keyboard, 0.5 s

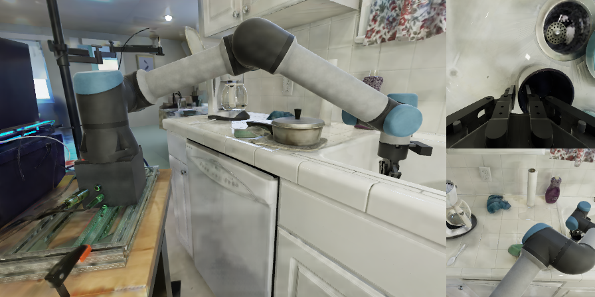R 526 336 650, -1 100 -4, -36 -4 -93, 15. Camera 184, -1 28 96, 100 2 0

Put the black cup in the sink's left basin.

> a1 r52 w1 z7
